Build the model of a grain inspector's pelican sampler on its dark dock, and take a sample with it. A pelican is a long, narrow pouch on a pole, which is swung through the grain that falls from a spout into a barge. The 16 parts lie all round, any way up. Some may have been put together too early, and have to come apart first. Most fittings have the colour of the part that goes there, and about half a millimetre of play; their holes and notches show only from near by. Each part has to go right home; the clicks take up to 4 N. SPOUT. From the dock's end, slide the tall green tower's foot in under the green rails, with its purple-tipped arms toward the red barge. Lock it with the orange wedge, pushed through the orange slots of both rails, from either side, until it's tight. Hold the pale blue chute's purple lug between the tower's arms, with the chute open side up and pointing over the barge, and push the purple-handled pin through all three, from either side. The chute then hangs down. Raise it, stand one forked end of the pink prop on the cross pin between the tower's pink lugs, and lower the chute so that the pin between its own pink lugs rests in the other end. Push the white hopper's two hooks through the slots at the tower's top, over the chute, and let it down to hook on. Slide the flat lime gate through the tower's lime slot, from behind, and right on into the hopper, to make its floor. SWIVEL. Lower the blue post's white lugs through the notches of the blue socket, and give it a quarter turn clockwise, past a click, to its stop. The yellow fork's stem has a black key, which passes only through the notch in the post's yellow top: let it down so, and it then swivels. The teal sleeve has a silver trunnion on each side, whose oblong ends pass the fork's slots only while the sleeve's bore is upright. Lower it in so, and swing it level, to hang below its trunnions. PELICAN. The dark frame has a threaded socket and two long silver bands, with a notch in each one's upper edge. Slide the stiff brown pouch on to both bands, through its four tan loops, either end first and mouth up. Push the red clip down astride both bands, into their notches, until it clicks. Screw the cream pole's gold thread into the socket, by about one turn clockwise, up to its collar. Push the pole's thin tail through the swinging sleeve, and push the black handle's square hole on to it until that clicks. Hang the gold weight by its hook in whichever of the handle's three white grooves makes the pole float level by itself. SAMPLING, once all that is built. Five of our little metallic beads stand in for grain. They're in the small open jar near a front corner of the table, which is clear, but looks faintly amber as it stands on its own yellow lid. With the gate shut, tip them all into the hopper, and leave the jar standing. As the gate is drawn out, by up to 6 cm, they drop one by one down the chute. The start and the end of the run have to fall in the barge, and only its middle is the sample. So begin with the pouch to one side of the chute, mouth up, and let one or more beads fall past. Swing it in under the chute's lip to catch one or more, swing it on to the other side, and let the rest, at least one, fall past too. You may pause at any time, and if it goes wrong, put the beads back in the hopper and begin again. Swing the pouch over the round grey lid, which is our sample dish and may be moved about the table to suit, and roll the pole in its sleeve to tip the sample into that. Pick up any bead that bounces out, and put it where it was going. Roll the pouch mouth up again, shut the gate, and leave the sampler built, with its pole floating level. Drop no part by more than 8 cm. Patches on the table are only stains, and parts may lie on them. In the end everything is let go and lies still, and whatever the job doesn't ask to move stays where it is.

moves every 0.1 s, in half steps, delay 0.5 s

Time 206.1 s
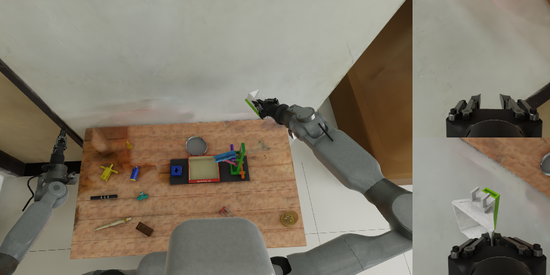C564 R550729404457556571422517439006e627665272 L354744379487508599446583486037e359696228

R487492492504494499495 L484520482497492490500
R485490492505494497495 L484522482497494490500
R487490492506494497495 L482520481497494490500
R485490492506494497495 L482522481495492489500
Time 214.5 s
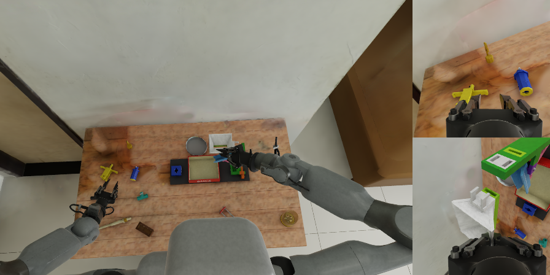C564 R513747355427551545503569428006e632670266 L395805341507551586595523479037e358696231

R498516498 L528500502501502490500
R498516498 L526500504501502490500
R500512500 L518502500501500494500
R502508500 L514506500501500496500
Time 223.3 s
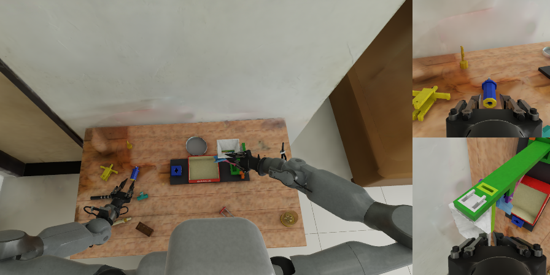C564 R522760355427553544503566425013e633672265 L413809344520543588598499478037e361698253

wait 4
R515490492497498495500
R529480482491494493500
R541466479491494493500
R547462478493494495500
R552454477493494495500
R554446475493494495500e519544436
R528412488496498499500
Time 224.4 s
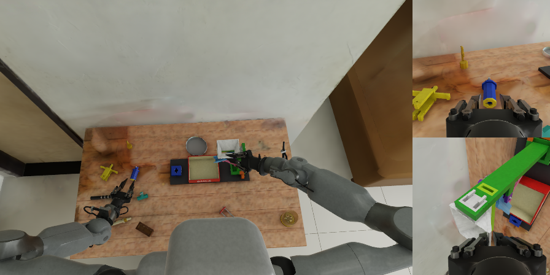C564 R524759353427555541506565424013e633673262 L413809344520543588598499478037e361698253

R501380506501502506500
R469380504500502516510
R448392497496504526509e503514496
R438408494491506533507e504524503
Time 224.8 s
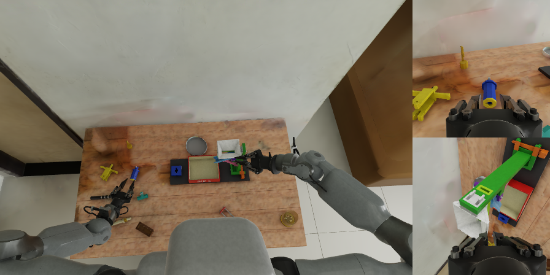C564 R533752347428562532514558420013e637677252 L413809344520543588598499478037e361698253

R431414491489506539500
R438422498487508537500
R444426498487508535500
R451430501485508534500
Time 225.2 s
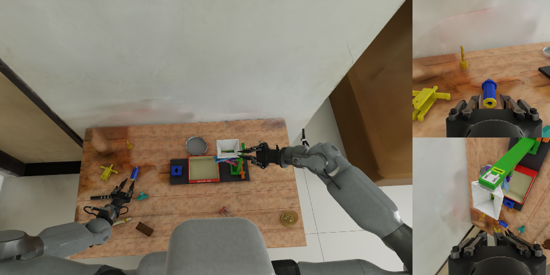C564 R531731346424557531508556418018e638677246 L413809344520543588598499478037e361698253

R455432504483510534500
R462434511484512532500
R466438512482512532500
R474444517480512532500
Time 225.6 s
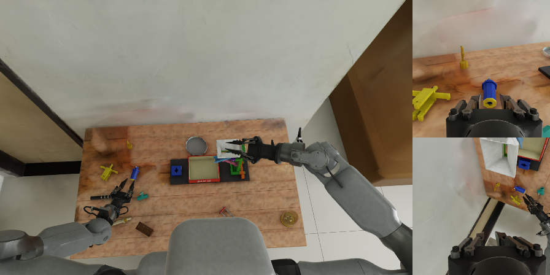C564 R519712346413537533489550414022e638679247 L413809344520543588598499478037e361698253

R479448519480512530500
R485454524480514528500
R486458526478514527500
R490468529476516527500
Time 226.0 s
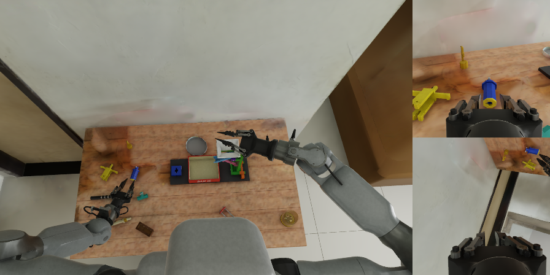C564 R510696348409518537470534411022e637677249 L413809344520543588598499478037e361698253

R494474531476516525500
R496484530474516525500
R498490532473516523500
R500500530471516520500
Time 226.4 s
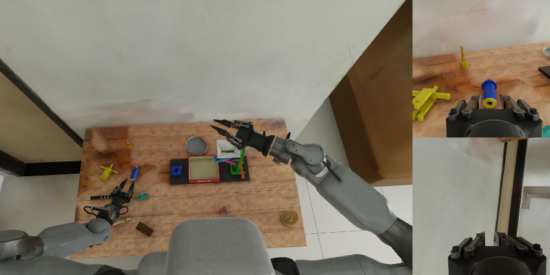C564 R507684354411503545455513411022e636674251 L413809344520543588598499478037e361698253

R504504533473516521500
R506514531471516520500
R506524529469518518500
R507530525470518516500
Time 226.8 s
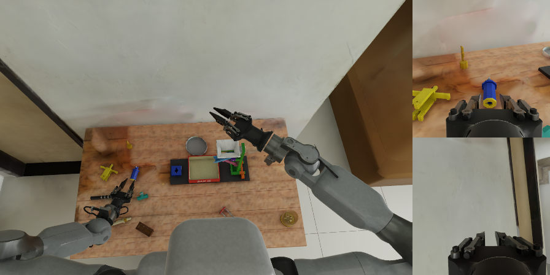C564 R507678361418496557444487418022e635671254 L413809344520543588598499478037e361698253

R505536523470516514500e494496517
R507544521468516514500e496498518
R508550517468516514500
R509558511466516512500
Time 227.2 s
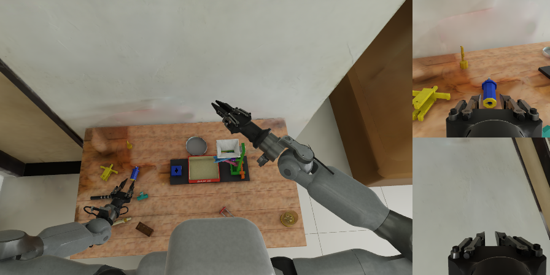C564 R509679369427496568438462431022e634669257 L413809344520543588598499478037e361698253

R507562507466516512500
R506564501466516510500
R505572497464516509500
R505574491465516507500
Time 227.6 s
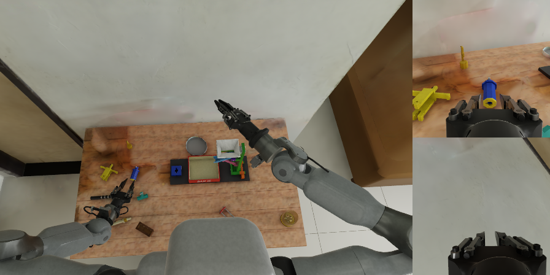C564 R512686375437505577436442451022e632667260 L413809344520543588598499478037e361698253

R504578484465514507500
R500548488479508503500
R500546484480508501500
R503562478473510504500e496504514
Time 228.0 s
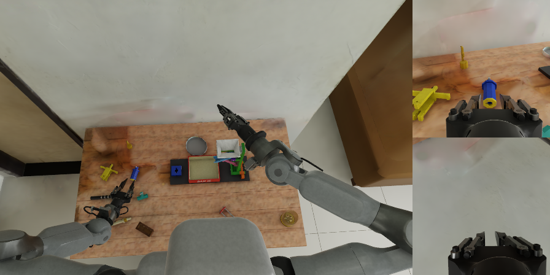C564 R515698377446519582437427475022e631665263 L413809344520543588598499478037e361698253

R499552480477508503500e498508512
R501552476477508503500
R502560468473510504500
R500554472477508503500
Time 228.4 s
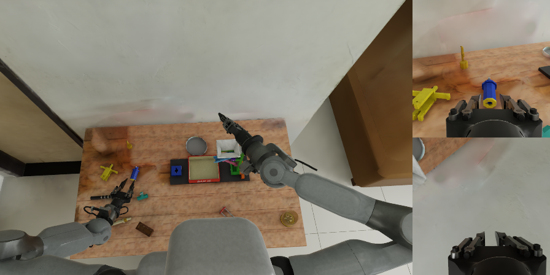C564 R517710375453534581439421497022e629663266 L413809344520543588598499478037e361698253

R498552467478506501500
R499558460472508500500
R499552462476508501500
R497548461478508501500
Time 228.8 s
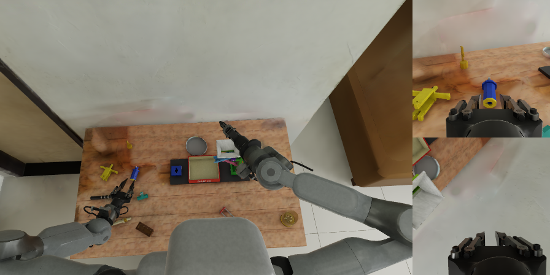C564 R518721371458546578441420516022e628664268 L413809344520543588598499478037e361698253

R499558451472508500500
R498552453474506500500
R498546453476506501500
R499550445474508500500
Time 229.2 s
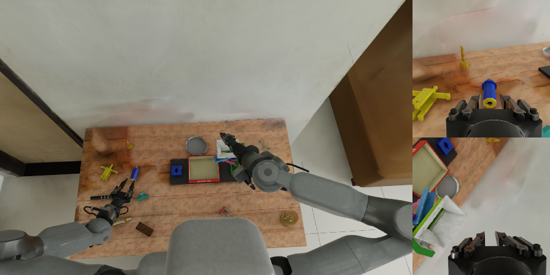C564 R518732364462559571444424533022e627663271 L413809344520543588598499478037e361698253

R497548445476506501500
R496544443476506499500
R498544437474506498500
R496542437474506498500
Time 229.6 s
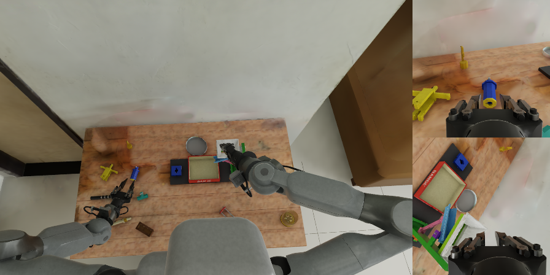C564 R519741356465571561447431550022e626662273 L413809344520543588598499478037e361698253

R498540437474506498500e486480510
R495536433474506498500e483476510
R498532437476506499500
R497530435476504499500
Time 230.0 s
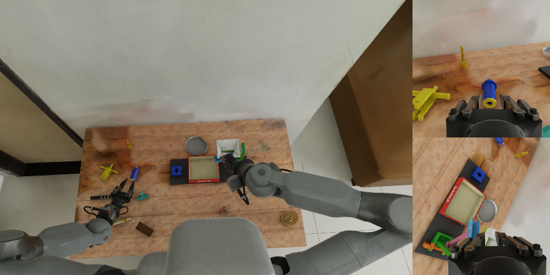C564 R519751345468581550451441564022e625662275 L413809344520543588598499478037e361698253

R498530429474504498500e485478508
R498528427474506498500e479470507
R499522431474506496500
R500518429474504496500
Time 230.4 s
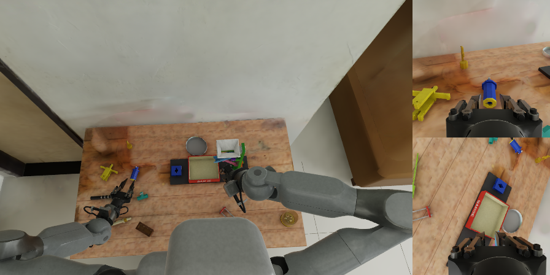C564 R518758332471589535454455577022e622659278 L413809344520543588598499478037e361698253

R498516427474504498500
R496524427476504499500e474470511
R496530427476504497500e465462517
R503534432476504495500
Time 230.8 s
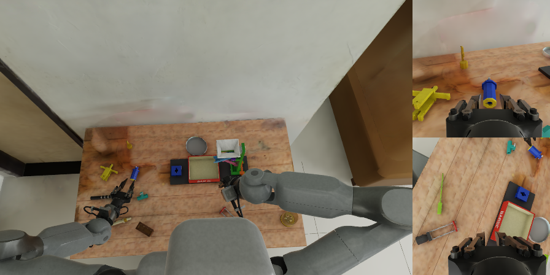C564 R518764318473594519458471586022e619656279 L413809344520543588598499478037e361698253

R502522458486502498500
R502538472490502499500e468480524
R499560476492502499500e452480540
R508576471491500495500
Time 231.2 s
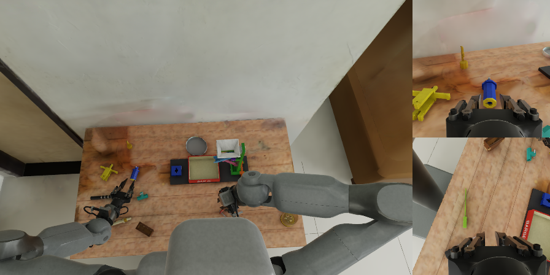C564 R516768303474596502461487591022e616653281 L413809344520543588598499478037e361698253

R507552477492500497500
R504552486
R500564498e449502548
R503576492e438504556
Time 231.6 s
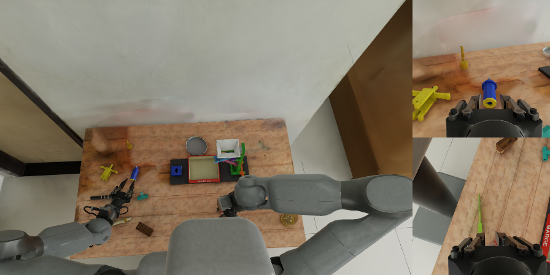C564 R516774295474596494463496593022e611651286 L413809344520543588598499478037e361698253

R513558492
R507548491
R503542496
R503540496e465512532
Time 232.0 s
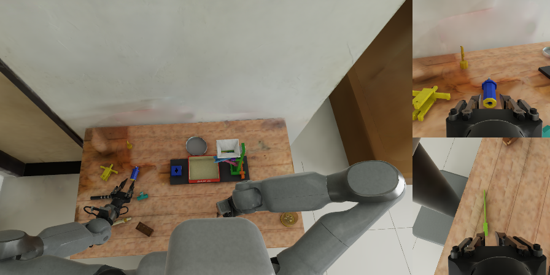C564 R516785293474596491463499593022e605652294 L413809344520543588598499478037e361698253

R503534496e462504527
R506528497
R505524497
R500518498
